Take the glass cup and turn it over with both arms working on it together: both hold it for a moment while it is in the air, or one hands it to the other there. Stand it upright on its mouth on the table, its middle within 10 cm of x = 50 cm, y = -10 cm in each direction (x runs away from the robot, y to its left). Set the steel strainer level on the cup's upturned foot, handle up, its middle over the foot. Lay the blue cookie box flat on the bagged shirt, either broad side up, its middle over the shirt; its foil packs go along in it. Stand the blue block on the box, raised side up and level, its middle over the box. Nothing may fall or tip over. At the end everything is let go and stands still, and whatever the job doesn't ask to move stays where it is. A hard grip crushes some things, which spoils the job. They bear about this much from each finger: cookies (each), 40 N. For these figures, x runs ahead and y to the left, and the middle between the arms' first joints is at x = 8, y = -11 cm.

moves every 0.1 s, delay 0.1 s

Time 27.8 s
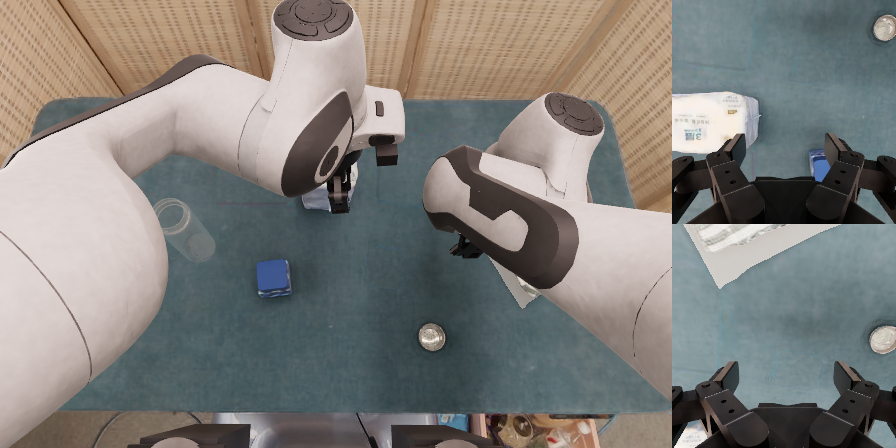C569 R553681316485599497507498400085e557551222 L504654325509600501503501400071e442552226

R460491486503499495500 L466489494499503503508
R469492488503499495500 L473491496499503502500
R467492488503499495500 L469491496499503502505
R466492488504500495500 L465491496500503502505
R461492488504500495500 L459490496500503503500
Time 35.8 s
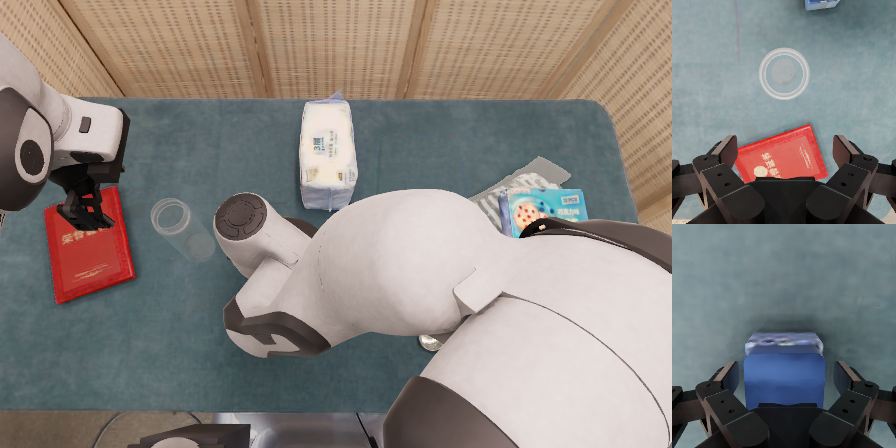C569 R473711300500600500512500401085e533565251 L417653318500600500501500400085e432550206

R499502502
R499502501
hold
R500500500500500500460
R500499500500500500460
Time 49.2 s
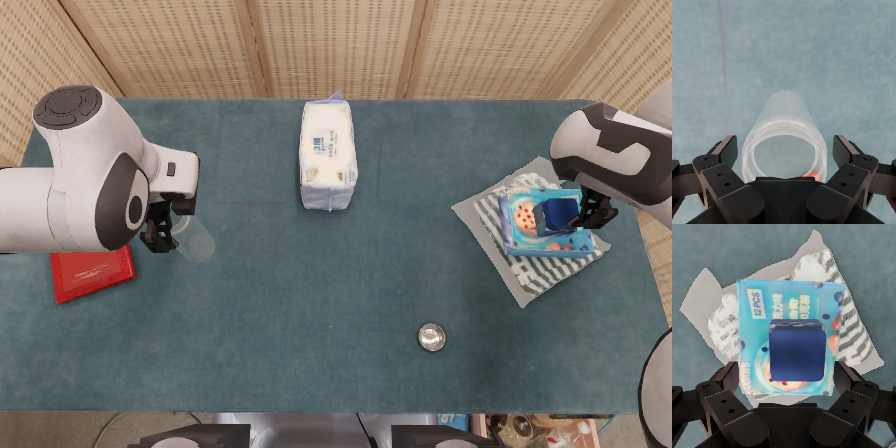C569 R611681330499600501500501400085e568556239 L432679318500600500501500400085e433550220

R503487489 L499501501
R503488489
R503488489 L499498501
R503488489 L499498501
R502489491 L499498501
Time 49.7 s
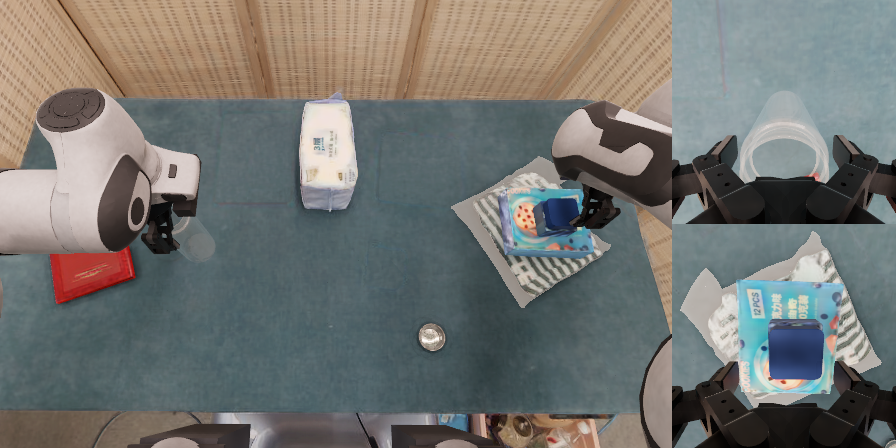C569 R612680330499600501501501400085e568556238 L432680318500600500501500400085e433550221

R501491493 L499498501
R499496495 L499498501500501500460
R498500497 L499498501500501500460
R498504497 L499498501500501500460
R499504499 L500498501500501500460
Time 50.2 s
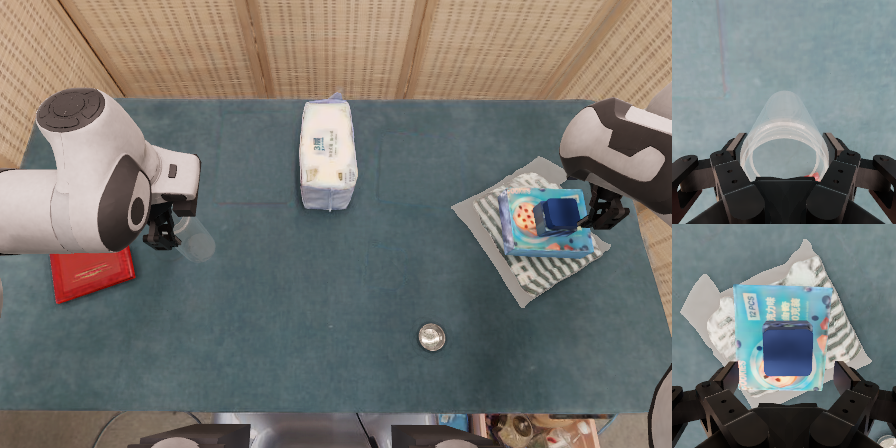C569 R612677328500600500500500400085e568555235 L432680318500600500501500400065e433550221

R499503501 L500498501500501500460
R500501502 L500498501500501500460
R501501503 L500498501500501500460
R501501503 L500498501
R500501503
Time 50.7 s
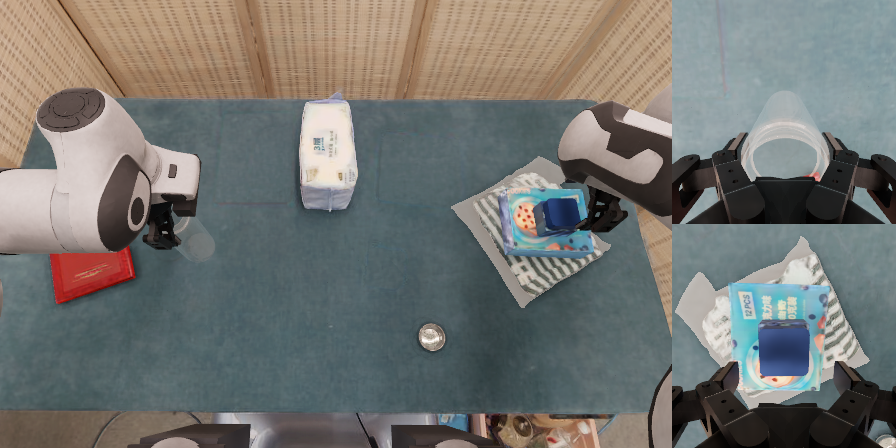C569 R612678327500600499500499400085e568555235 L432680318500600500501500400064e433550221

R500501502
R500501502
hold
hold
hold
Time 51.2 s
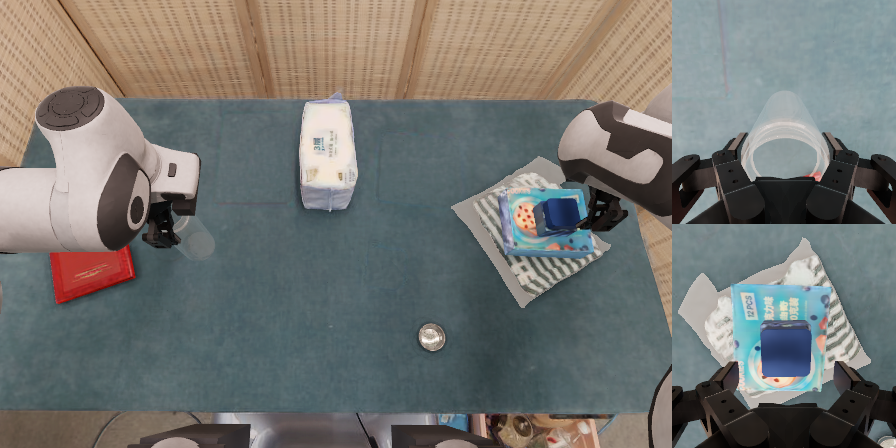C569 R612677327500600500500500400085e568555235 L432680319500600500500500400064e433550221

hold
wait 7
R495490497 L500486499
R489479494 L500472499
R477466490500500502500 L502451499
R466453484500500503500 L505435499
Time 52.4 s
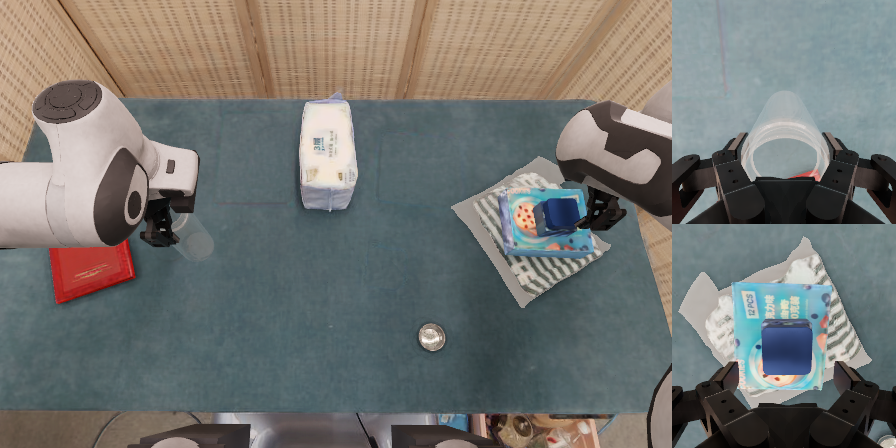C569 R611677328500600500500500400085e567554234 L432677319500600499500499400064e433550219

R458452481500500511500 L512436496502500497490
R453456479500500518500 L518444494502500493490
R449467479501500524500 L522463492501499485490
R448477482502499527500 L522479493501499478490
R447483484502498528500 L520490494500499474490
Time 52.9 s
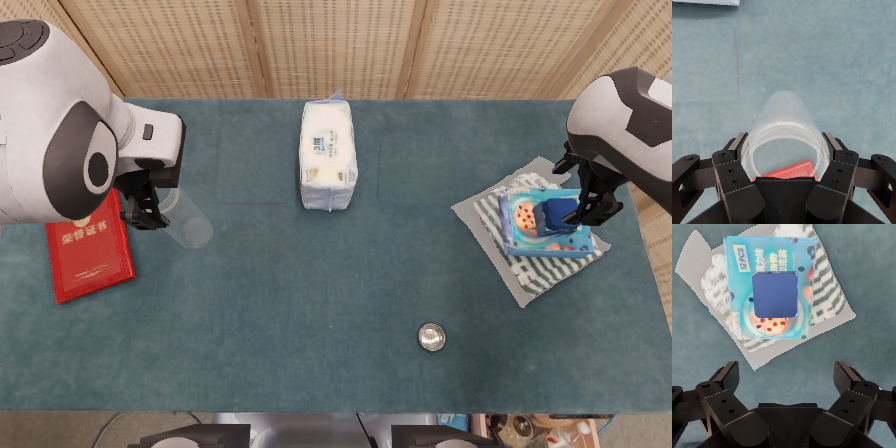C569 R597664324485599498498498400085e564552225 L437656318507600500500500400064e432550207

R446486485502498528500 L518495496500499472490
R445485486503498529500 L519495496500499472490
R445483487503498529500 L522494497501499472490
R445481487504498529500 L524495497501499473490
R445480488504498529500 L526497497500499473490
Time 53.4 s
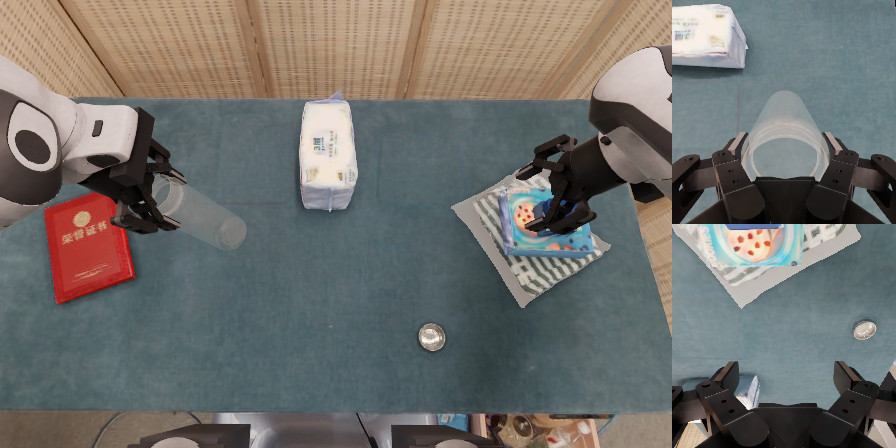C569 R578662320454589497498496400085e564551224 L443652316541591499499500400064e429550205

R445480489505498529500 L526499497500499473490
R445480489505499529500 L526502497499498472490
R445480490505499529500 L526504497499498472490
R446480491505499529500 L525505497499498472490
R446481492505499529500 L525505497499498473490
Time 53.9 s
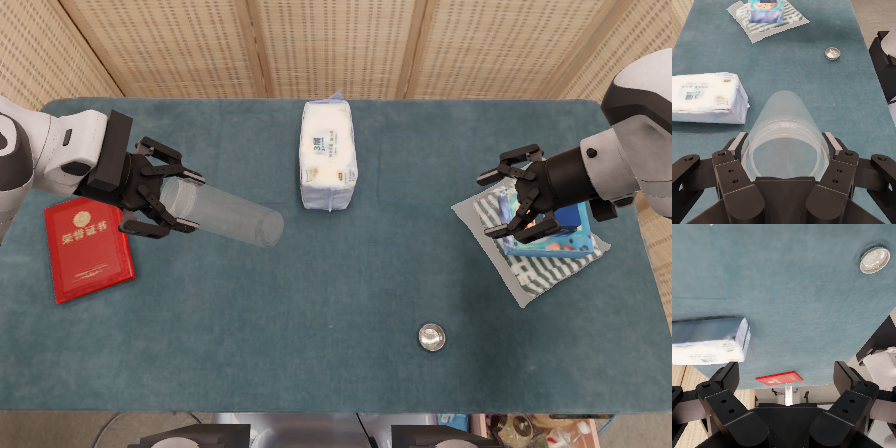C569 R559658316428569497500495400085e564551224 L452649314571571499498501400064e426550208

R447482493506500529500 L525504497499498473490
R448483494506500530500 L525503497499498473490
R449484495505500530500 L525503497498497472490
R450484496505501530500 L524503497498497472490
R453485498505501528500 L523504497498497473490
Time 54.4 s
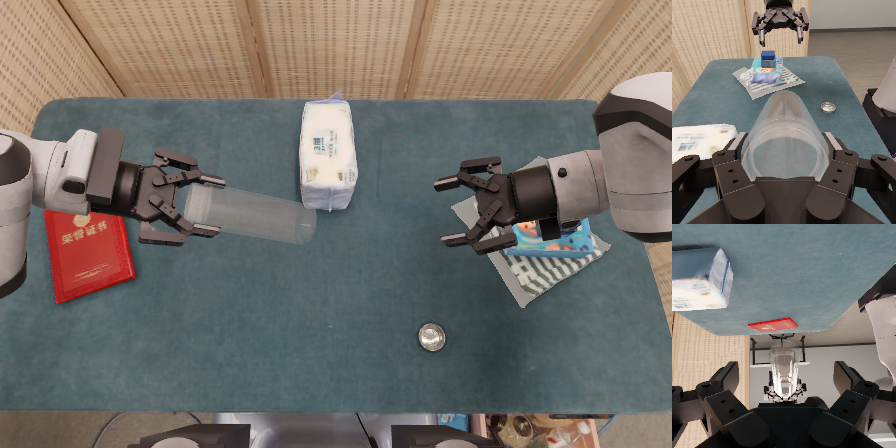C569 R540653312409542497501495400085e564552226 L461647312591542499498502400064e425550217

R466487500506501522500 L517506498498497480490
R470487501506501520500 L515507499498497483490
R473486503506502518500 L513505500498497485490
R474485503506502518500 L513503499498497485490
R476487503506502516500 L511503499498497486490
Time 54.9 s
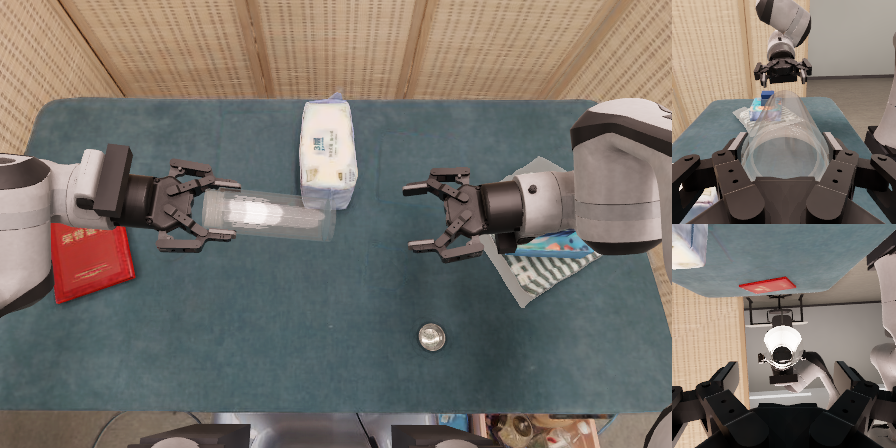C569 R526651309402519497502494400085e564553232 L467646310598518498498502400064e426552228

R482488504506502513500 L509505500497497489490
R485489505506502512500 L507506500497497491490
R487488506506502511500 L506505501497497492490
R487488506507503511500 L506504501498497492490
R487488506507503510500 L506504501498497492490
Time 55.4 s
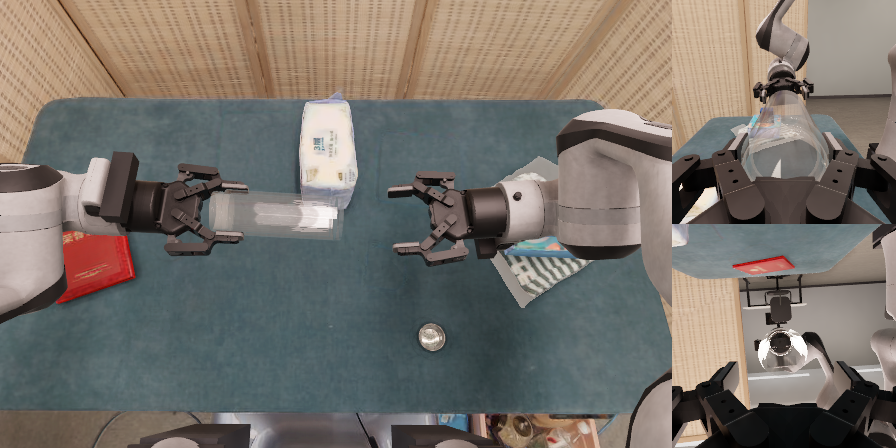C569 R522650308401511497503494400085e564554235 L470646310600509498498502400064e426553232

R486489505507503510500 L506504501498497492490
R487489505506503510500 L506505501497497492490
R490489506506503509500 L504506501497497494490
R493490506506503508500 L503506502497497496490
R495490507506503507500 L502506502498497497490
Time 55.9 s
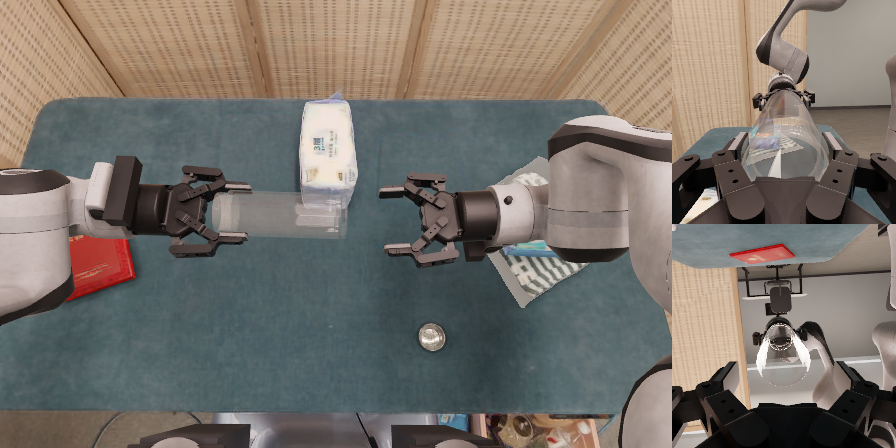C569 R519649308400505497503494400085e564554236 L471646309600503498498502400064e427554235

R496490507507503506500 L502505502498497497490
R496490507507503506500 L502504502498497497490
R496490507507503506500 L502505501498497497490
R497493506505502505500 L502505500498498498490
R498496504503501503500 L501503498
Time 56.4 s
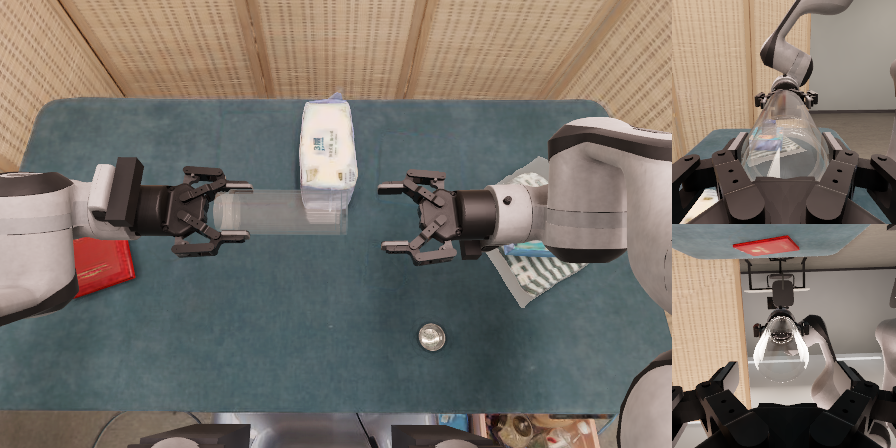C569 R518648309400502499501498400085e564554236 L471646310600501500500500400064e427554237

R500499502 L501501498
L500498499
L500497500
L500497500
L500498500
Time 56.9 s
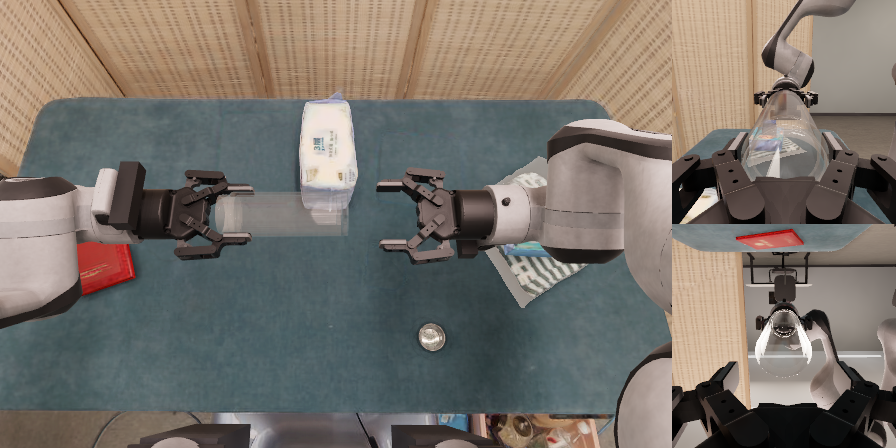C569 R517647310400500499501500400085e564555237 L472647310600500500500499400064e427555238

L500498500
L500498500
L500498500
L500498500
L500498500
L500498500
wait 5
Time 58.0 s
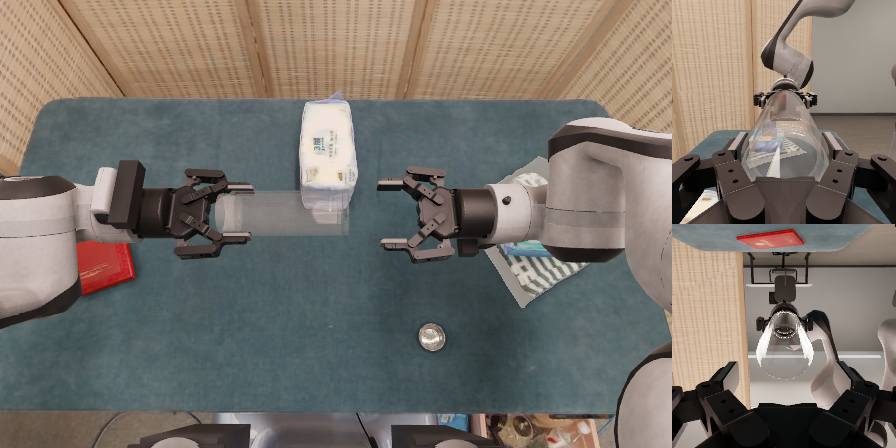C569 R517647310400500499501500400085e564555237 L472647310600499500500500400064e427554237

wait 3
R488501501
R476501502
R464501502
R459502502
R460504500
R465504499
R475504498
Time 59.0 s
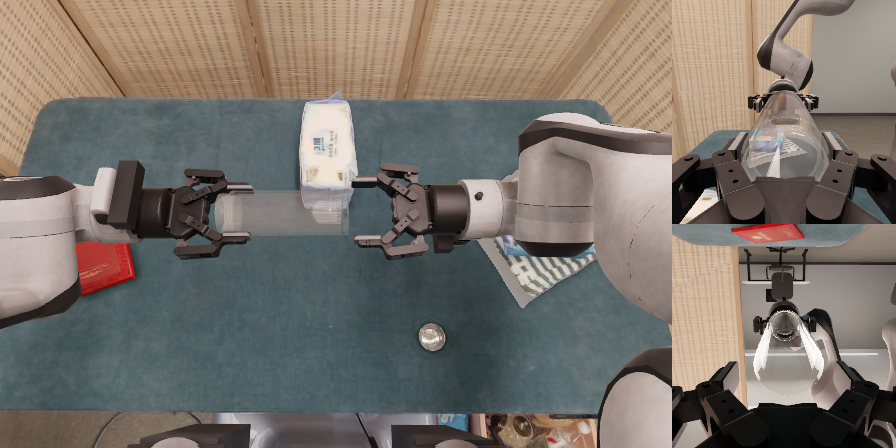C569 R506646311400498497503500400085e562555238 L472647310600499501501500400064e427554237

R481503499499502498500
R485502499500503498500
R486502499500503498500
R485502498500503498500
R485501497500502498500
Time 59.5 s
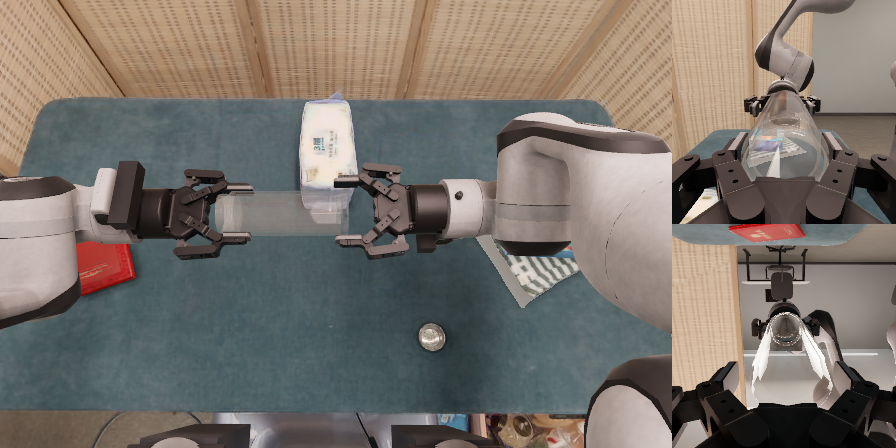C569 R501647311400498497502500400085e560555238 L472647310600500501501500400064e427554237

R485501497
R485501497500502498500
R488501497500502498500
R492501497500502498500
R494501497500503498500
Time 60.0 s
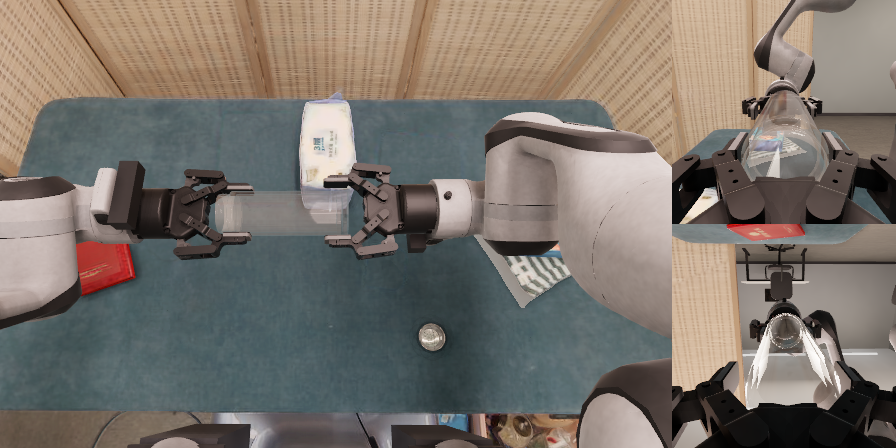C569 R497647311400498497503500400085e559555238 L472647310600500501501500400064e427554237

R496501498500503498500
R496501498500503498500
R496501497500502498500
R496500497
R497498496500501498460
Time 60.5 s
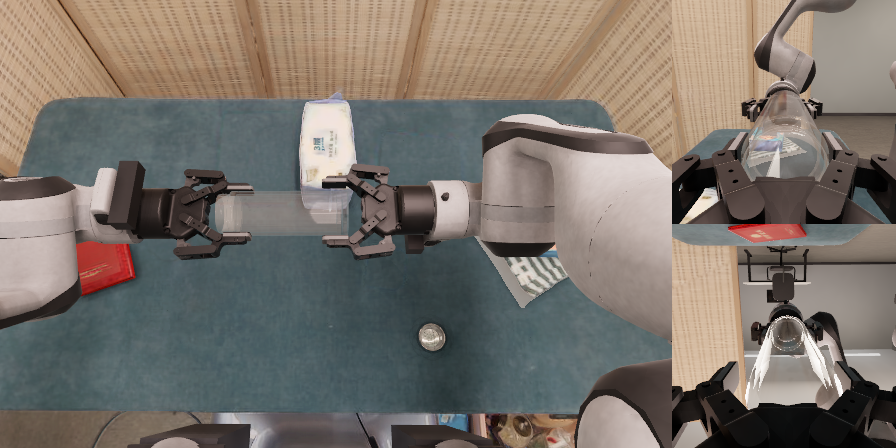C569 R496648311400499498502499400085e559555238 L472647310600500501501500400064e427554237

R499496497501501499460
R501495498501501499460
R502495499501501500460
R502496501501501500460
R501498501500500500460
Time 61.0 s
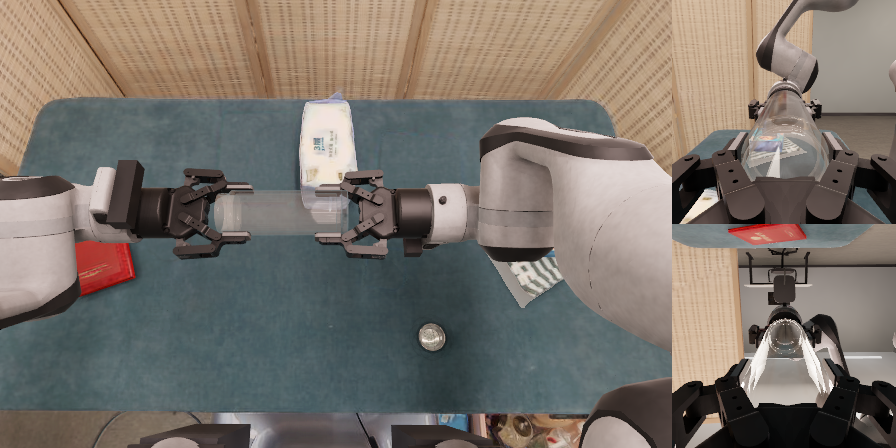C569 R495648310400500499501500400064e558554236 L472646310600500500500500400064e427554237

R501499502500500500460 L500503500
L499503500
L499503500
L499503500
L499503500
L499503500
L499503500
L499503500
L499503500
L499503500
L499503500
R500499502 L499503500
R500499502 L499503500
L500503500
L500503500
L500503500
L500503500
R501499501 L500501500500500501521
R501499501 L500499500500500501521
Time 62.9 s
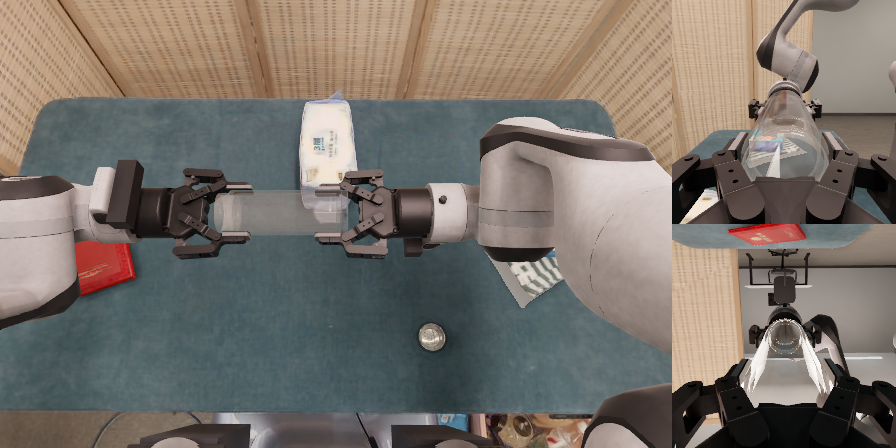C569 R495648310400500499501500400064e558554236 L472646310600500501501500400064e427554237

R507499501 L488499500500500501521
R512499500 L476498500501501500513
R513503496 L464496500
R514505494 L454494499502502499500
R515506495 L452492500503503498500
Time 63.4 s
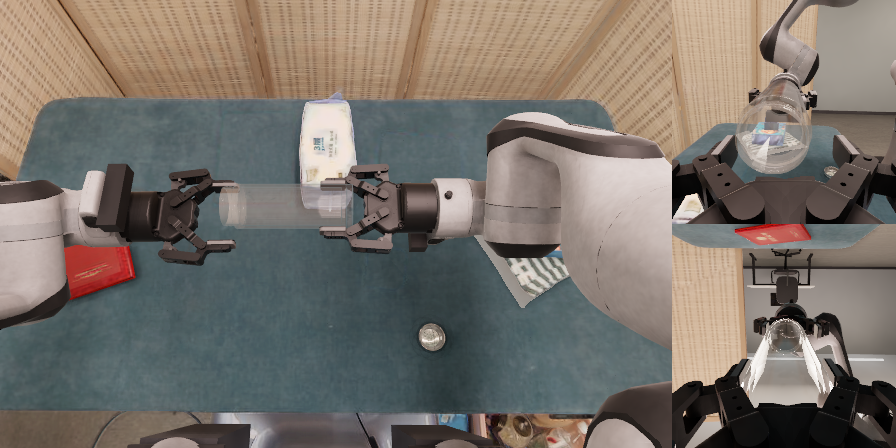C569 R498647312400501501499501400064e559554236 L466649309600502503503497400085e425555238

R512508494499498494490 L451491502503503498500
R507510491498497488490 L451491503504503498500
R501510489498496485490 L456492504504504499500
R497508487498496480490 L458493504505504499500
R492506485498496477490 L460493504505504499500
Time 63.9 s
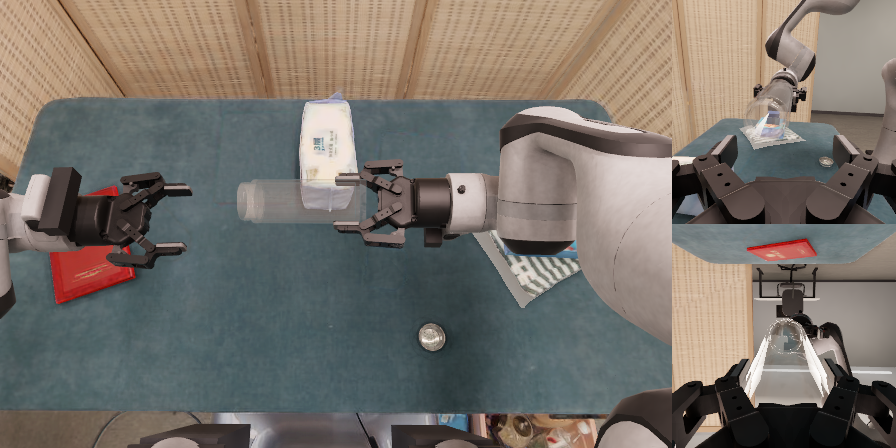C569 R503649315401510504496501400064e559553233 L448649309600502504504495400085e421556241

R489507484499495473490 L472493504506504498500
R487508483499495472490 L483493503506504498500
R487510483499496472490 L493492502505505498500
R488512484498496472490 L498491502505505498500
R490515484498497471490 L499490501506505499500
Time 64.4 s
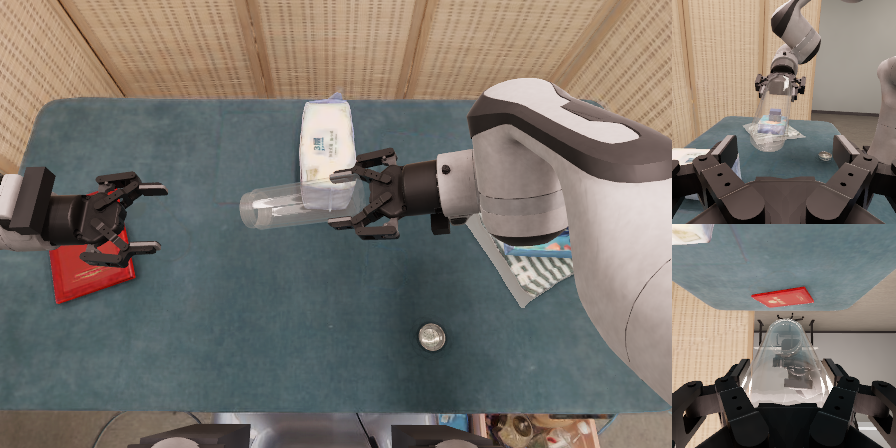C569 R501650316408540503497501400064e557551221 L439649309600501504504495400085e419558245

R491517485498497471490 L499490502506504499500
R492517487499497471490 L499492502505504499500
R492516489499496471490 L499495502503502499500
R492515491499497471490 L499498501
R493515492500497471490
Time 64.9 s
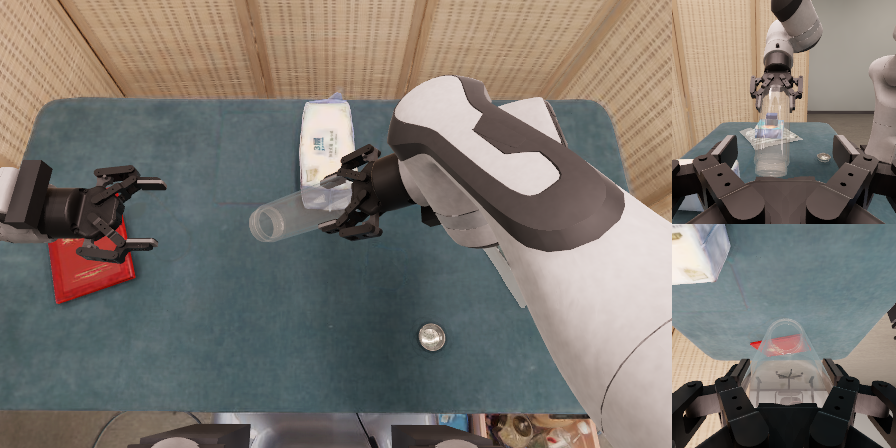C569 R498654316428569501498500400064e554550213 L439647310600500500500500400085e419559246

R493515493500497472490 L499501499
R494516494500497472490
R495516494500497472490
R495516496500497471490
R495517497500497471490
